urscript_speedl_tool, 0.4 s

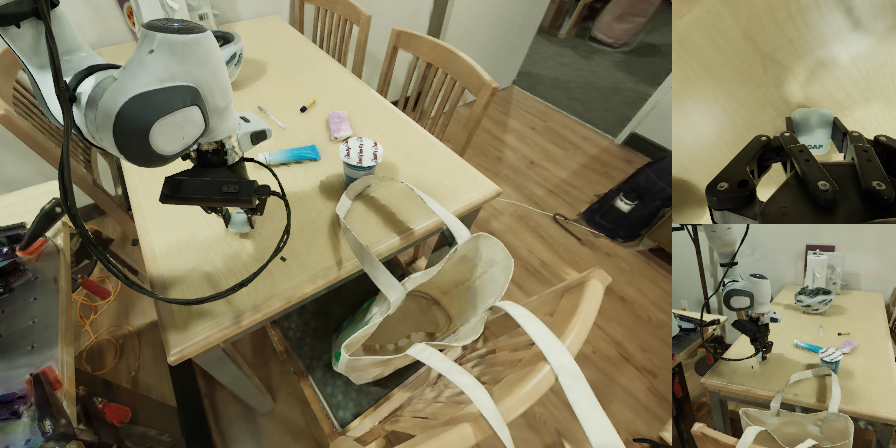R -188 480 393, -2 100 -2, -100 -2 3, 43. Camera 515, 0 78 63, 100 0 0

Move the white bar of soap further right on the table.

speedl(in_tool([0.012, -0.005, 0.029, 0.00, 0.00, 0.00]), a=5)
rq_move(246)
